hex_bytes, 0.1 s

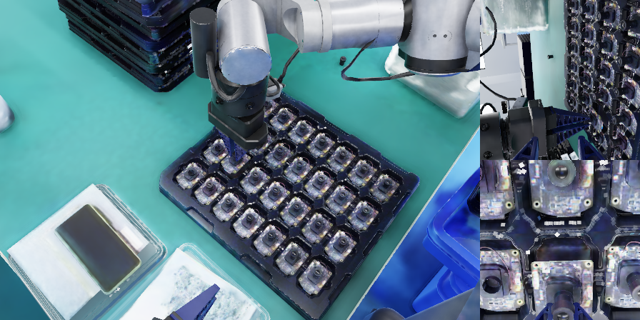R -8 652 402, 0 100 0, 74 1 -67, 14. L -36 523 106, 62 31 72, -20 95 -23, 27. Camera 701, 0 86 51, 100 0 0

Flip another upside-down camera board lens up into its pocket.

7FD80084B800800800FFF800800800800800800B9E
